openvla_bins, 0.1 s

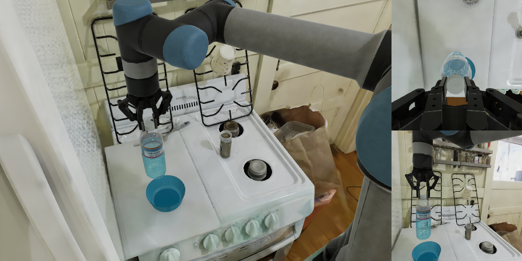R -122 -20 744, 0 73 68, 94 -23 25, 25. Camera 815, 0 -73 -68

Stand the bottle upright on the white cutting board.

129 130 128 128 128 128 0
